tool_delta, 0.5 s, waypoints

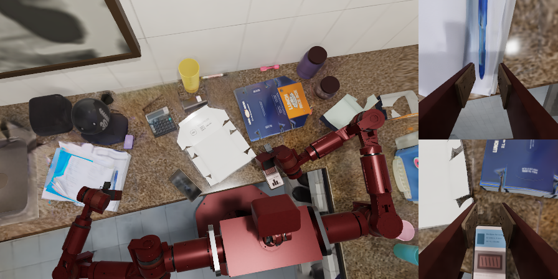R 257 1256 233, -21 86 46, 91 1 41, 26. L -458 1278 29, 0 100 3, 100 1 -7, 27. Camera 1345, 0 98 22, 100 0 0

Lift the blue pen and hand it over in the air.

R496502503500500500501 L504492506499500505499
